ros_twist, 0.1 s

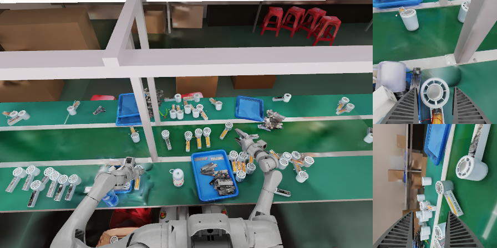R 663 -301 153, 88 29 -38, -36 -12 -93, 64. L 453 375 69, 54 -6 -84, -12 -99 -1, 71. Camera -121 78 1242, 63 -2 -78, -2 -100 1

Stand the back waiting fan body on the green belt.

right_twist: {linear: {x: 0.000, y: 0.000, z: 0.000}, angular: {x: 0.00, y: 0.00, z: 0.00}}
right_gripper: {position: 0.065}
left_twist: {linear: {x: -0.010, y: -0.003, z: -0.048}, angular: {x: 0.00, y: 0.03, z: -0.01}}
left_gripper: {position: 0.070}
